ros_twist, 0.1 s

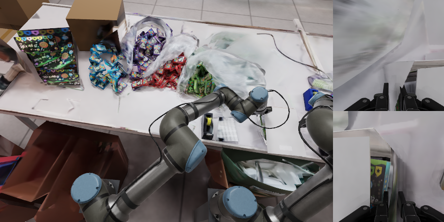R 473 -771 37, 15 46 -87, 13 -89 -44, 19. L 525 -544 56, 24 -42 -87, -7 -90 42, 20. Camera -130 -6 1026, 54 2 -84, 8 -100 3

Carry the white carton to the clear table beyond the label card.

right_twist: {linear: {x: 0.000, y: 0.000, z: 0.000}, angular: {x: 0.00, y: 0.00, z: 0.00}}
right_gripper: {position: 0.025}
left_twist: {linear: {x: 0.000, y: 0.000, z: 0.000}, angular: {x: 0.00, y: 0.00, z: 0.00}}
left_gripper: {position: 0.027}
